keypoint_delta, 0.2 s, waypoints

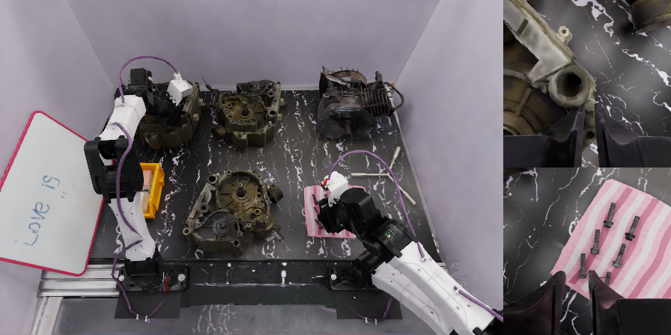R 212 850 345, -39 67 63, 85 1 52, 24. L -252 825 673, 52 74 43, 63 0 -77, 9. Camera 949, 0 86 51, 100 0 0

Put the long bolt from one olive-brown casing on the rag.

R495487520471471499464469509 L509499491476500532482500512
